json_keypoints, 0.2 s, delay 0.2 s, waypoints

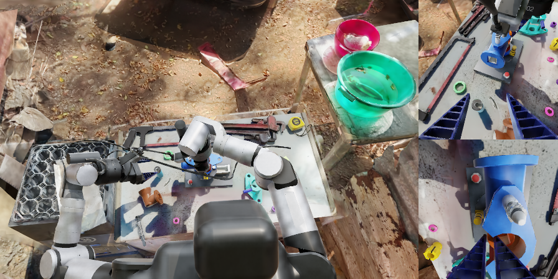R 422 27 143, -1 -1 -100, 100 -3 -1, 13. L 408 232 203, 30 -73 -62, -93 -38 -1, 56. Camera 18 17 1204, 44 -1 -90, -6 -100 -2
{"right": {"points": [423.2, 27.7, 262.5, 405.3, 27.4, 142.7, 437.9, 26.6, 142.3]}, "left": {"points": [372.3, 318.8, 276.9, 373.3, 217.2, 202.6, 443.6, 245.8, 203.1]}}

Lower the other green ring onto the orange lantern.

{"right": {"points": [423.1, 27.7, 262.5, 405.9, 27.4, 142.7, 437.4, 26.6, 142.3]}, "left": {"points": [372.2, 318.7, 277.4, 372.8, 216.9, 203.0, 443.9, 246.0, 203.6]}}
